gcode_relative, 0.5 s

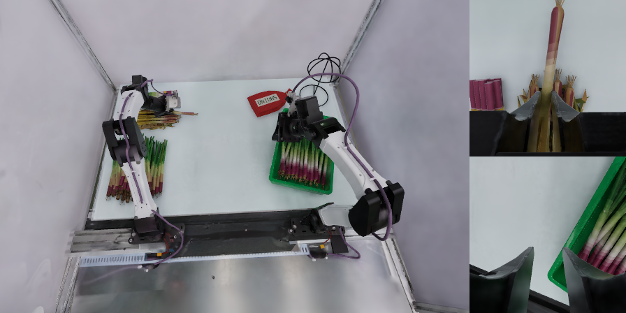R 299 -166 192, 54 37 -75, 17 -93 -34, 34. L 532 275 72, 28 -65 -71, -94 -3 -34, 13. Camera -169 13 963, 45 -1 -89, -5 -100 -1

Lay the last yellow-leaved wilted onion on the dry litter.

T2 G91 G1 X6.3 Y60.8 Z-4.2 A0.4 B-3.7 C-0.1 S10.2
